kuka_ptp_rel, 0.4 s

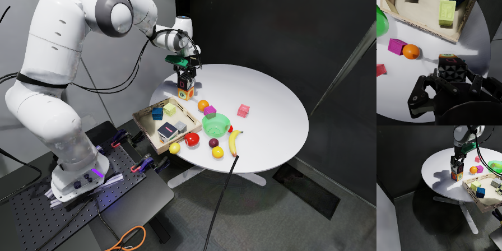R joints 12 41 1 -91 -1 132 2, 681 153 138, 0 0 -100, -21 98 0, 88. Camera 55 -542 758, 46 48 -75, 73 -69 0

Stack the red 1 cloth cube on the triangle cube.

PTP_REL {A1 -0.01, A2 0.05, A3 0.02, A4 0.11, A5 -0.01, A6 -0.05, A7 0.01}
